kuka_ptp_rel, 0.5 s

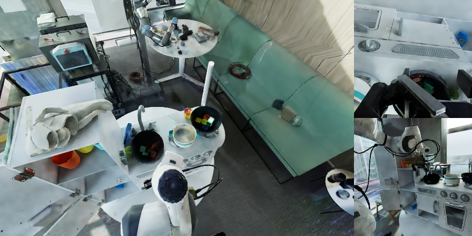R joints -7 -27 3 -136 7 130 -14, 497 -19 575, 34 5 -94, -9 100 2, 69. Camera 298 -18 1284, 53 -19 -82, -33 -94 0

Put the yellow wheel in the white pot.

PTP_REL {A1 -0.79, A2 4.06, A3 -5.32, A4 6.14, A5 0.76, A6 -1.78, A7 -6.83}
GRIP(64.7)
